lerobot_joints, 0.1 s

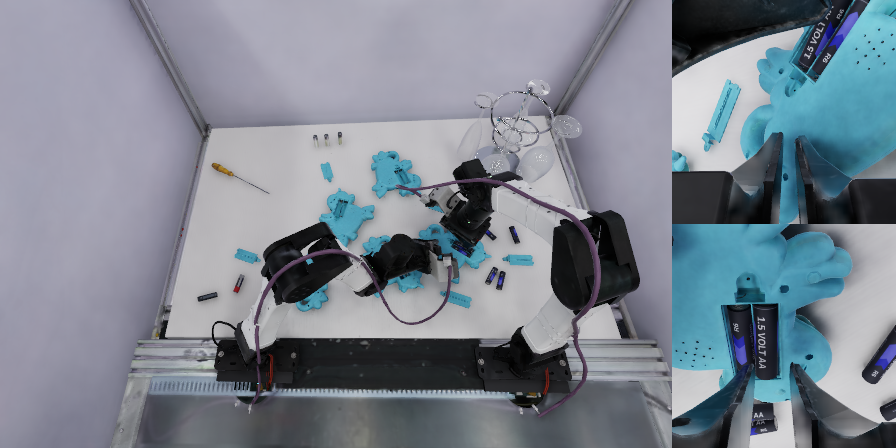R joints 18 98 65 -48 -3 -34, 290 -213 53, 11 11 -99, 80 -60 2, 21. L joints -60 120 51 53 3 47, 283 -134 46, 45 -84 -30, -71 -14 -69, 8. Camera -152 50 934, 48 8 -87, 4 -100 -6
{"right_j1.pos": 18.4, "right_j2.pos": 97.6, "right_j3.pos": 64.6, "right_j4.pos": -47.8, "right_j5.pos": -3.4, "right_j6.pos": -33.9, "right_grip.pos": 24, "left_j1.pos": -59.5, "left_j2.pos": 120.2, "left_j3.pos": 50.5, "left_j4.pos": 52.5, "left_j5.pos": 2.5, "left_j6.pos": 47.2, "left_grip.pos": 9}

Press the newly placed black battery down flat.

{"right_j1.pos": 18.2, "right_j2.pos": 95.6, "right_j3.pos": 64.6, "right_j4.pos": -48.5, "right_j5.pos": -4.4, "right_j6.pos": -33.9, "right_grip.pos": 24, "left_j1.pos": -59.3, "left_j2.pos": 120.8, "left_j3.pos": 49.7, "left_j4.pos": 48.5, "left_j5.pos": 2.5, "left_j6.pos": 46.6, "left_grip.pos": 10}
